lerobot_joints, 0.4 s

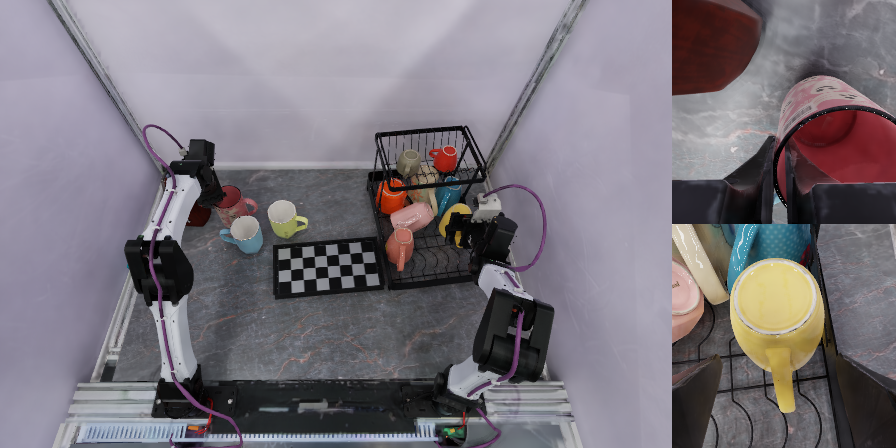R joints -20 94 48 20 -19 -8, 439 -407 112, 91 2 -41, 2 -100 -2, 87. L joints -1 130 124 -57 -14 -23, 522 322 116, 43 22 -87, 43 -90 -2, 7. Camera -94 -40 981, 53 0 -85, 0 -100 0
{"right_j1.pos": -20.2, "right_j2.pos": 94.0, "right_j3.pos": 48.1, "right_j4.pos": 19.5, "right_j5.pos": -18.8, "right_j6.pos": -8.0, "right_grip.pos": 100, "left_j1.pos": -1.4, "left_j2.pos": 130.4, "left_j3.pos": 124.0, "left_j4.pos": -57.1, "left_j5.pos": -13.9, "left_j6.pos": -22.9, "left_grip.pos": 8}

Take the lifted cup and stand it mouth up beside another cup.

{"right_j1.pos": -17.2, "right_j2.pos": 103.6, "right_j3.pos": 55.0, "right_j4.pos": 25.3, "right_j5.pos": -15.1, "right_j6.pos": -7.0, "right_grip.pos": 100, "left_j1.pos": -1.3, "left_j2.pos": 129.7, "left_j3.pos": 119.4, "left_j4.pos": -54.0, "left_j5.pos": -13.6, "left_j6.pos": -22.4, "left_grip.pos": 0}
